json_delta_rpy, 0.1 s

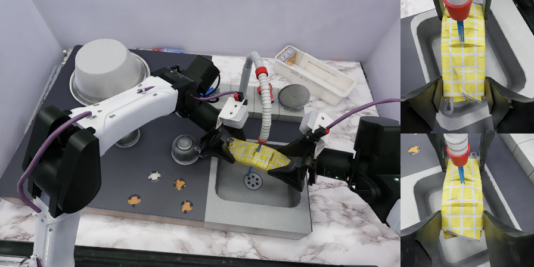R 259 -173 161, 41 84 -36, 89 -45 -1, 57. L 305 -82 140, -41 -81 -42, -89 45 2, 58. Camera 3 1 695, 52 1 -85, 1 -100 0

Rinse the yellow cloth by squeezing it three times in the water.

{"right": {"position": {"x": 0.5, "y": -0.6, "z": -0.2}, "rotation": {"roll": -0.1, "pitch": 0.1, "yaw": -0.2}, "grip": 0.19}, "left": {"position": {"x": -0.2, "y": 0.4, "z": 0.3}, "rotation": {"roll": 0.2, "pitch": 0.1, "yaw": 0.0}, "grip": 0.19}}
